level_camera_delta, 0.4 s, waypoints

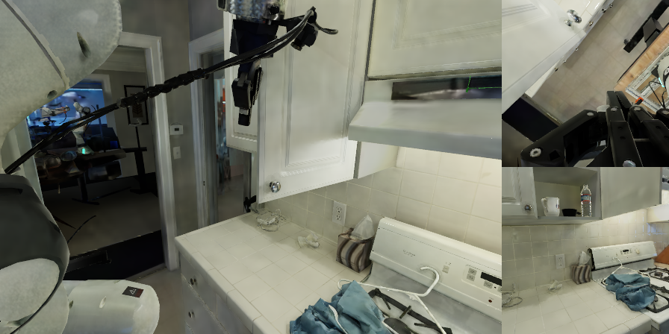R -11 33 491, -11 94 31, -24 28 -93, 0. Camera 698, 0 26 97, 100 0 0

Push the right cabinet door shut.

R572538529519495518501
